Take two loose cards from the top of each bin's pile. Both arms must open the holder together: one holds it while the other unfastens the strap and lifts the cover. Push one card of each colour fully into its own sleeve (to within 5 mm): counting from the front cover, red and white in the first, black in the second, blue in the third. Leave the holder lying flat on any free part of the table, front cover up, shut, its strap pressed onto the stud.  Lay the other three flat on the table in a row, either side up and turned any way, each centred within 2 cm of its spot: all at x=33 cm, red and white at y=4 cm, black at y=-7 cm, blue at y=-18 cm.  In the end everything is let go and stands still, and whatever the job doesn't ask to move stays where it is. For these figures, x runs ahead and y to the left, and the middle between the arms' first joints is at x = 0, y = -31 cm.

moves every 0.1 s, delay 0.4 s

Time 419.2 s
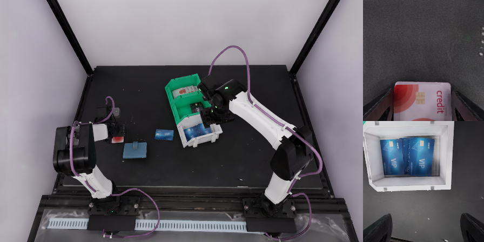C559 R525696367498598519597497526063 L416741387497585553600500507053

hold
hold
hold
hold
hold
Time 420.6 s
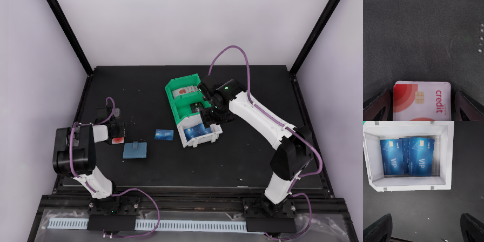C559 R525696367498598519597497526063 L416741387496585553600500508061

L501496501
L501497501
L500497501
L500497502
L500497502
L500497502
L500497503
L500497503
L500497503
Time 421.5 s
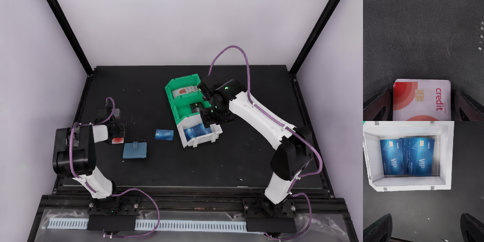C559 R525696367498598519597497526063 L416741386496585553600500508060

L500497503
L500498503
L501498503
L500498503
L501498503
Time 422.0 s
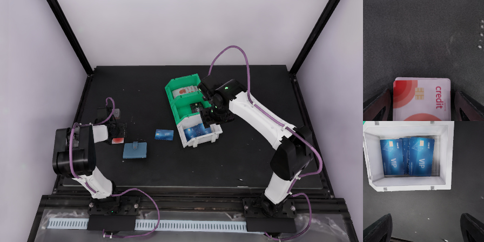C559 R525696367498598519597497526063 L416741386496585552600500508060

L500498502
L500498503
L500498503
L500498502
L501498502
L500498502
L500498502
L500498502
L500498502
L500498502
L500498502
L501497503
L501496503
L500496503
L500496503
L499496503
L499496503
L499496503
L499496504
L499497504
L499497504
L499497504
L498497503
L498497503
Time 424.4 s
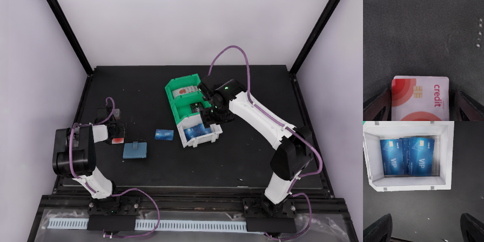C559 R525696367498598519597497526063 L417741385497586551600499508060

L499498503
L499498503
L499498503
L499498502
L499499502
L499499501
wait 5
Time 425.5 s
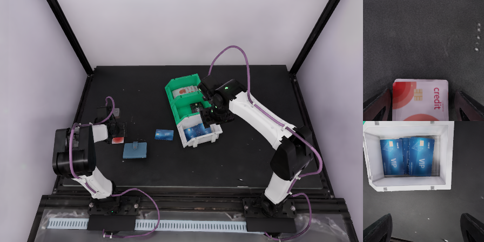C559 R525696367498598519597497526064 L417740386497585552600499508060

L499502499500500499500
L499502498500500497500
L499503498
L500504497
L500505497
L500506497
L500507496
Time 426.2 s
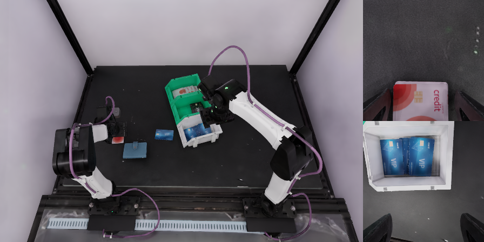C559 R525696367498598519597497526064 L417740387497584553600499508060

L500507495
L500508495498500498500
L500508494497500498500
L500508494497500498500
L500508494497500498500
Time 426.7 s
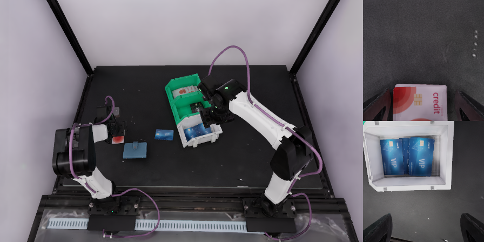C559 R525696367498598519597497526064 L417739388497584555600498507060

L500508494497500498500
L501508494497501499500
L501507494
L501506495
L501504496
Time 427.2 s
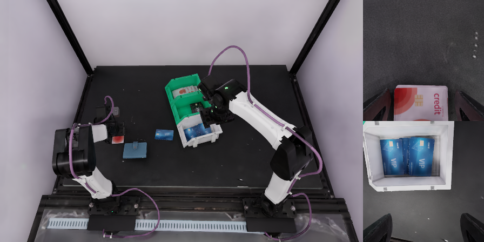C559 R525696367498598519597497526064 L416739388498584555600497508060

L500503497
L500502497
L500501498
L500501498
hold
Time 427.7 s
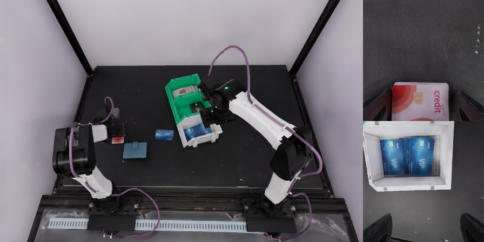C559 R525696367498598519597497526064 L417741387499584554600497507060

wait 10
L500501499500499499500
L499501499500499499495
L500501499500499499495
L500501499500500499495
L502501499499500499495
L502501499499500499495
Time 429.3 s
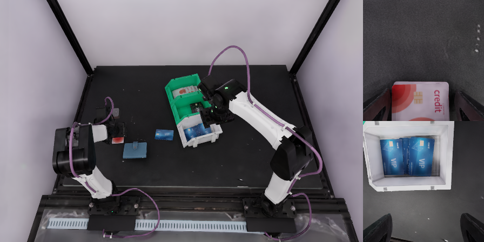C559 R525696367498598519597497526064 L417741387499585553600497507059

L502500499499501499495
L502501499
L502500499
L502500499499500499509
L502500499
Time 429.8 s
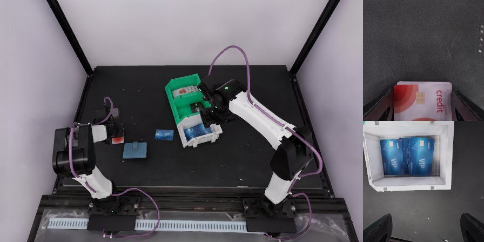C559 R525696367498598519597497526064 L416741387499584554600497507053

L502500499
hold
hold
hold
hold
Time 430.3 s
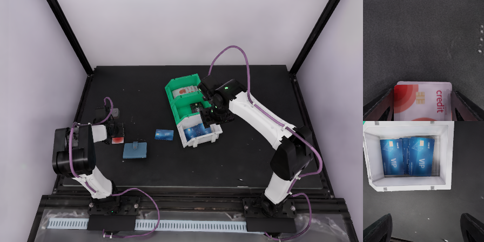C559 R525696367498598519597497526064 L416741387499584554600497507053

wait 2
L501498501
L501497502
L500496505
L499496508
L498496512
L497497514
L496498517503500503500
L496498519503500503500
L496498520504500503500
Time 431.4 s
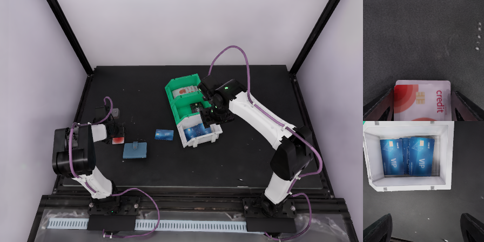C559 R525696367498598519597497526064 L417741386500586552600495507053

L496498520503500504500
L496497517503500504500
L496498514503500504500
L495498512504500504500
L495498512504500504500
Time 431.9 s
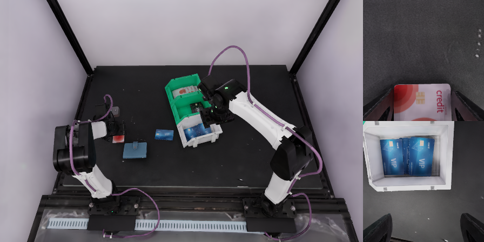C559 R525696367498598519596497526064 L417741388501586551600495508053

L495498512504500504500
L495498512504500504500
L495498511504500504500
L495498510503500503500
L495498510503500503500
L495498509503499503500
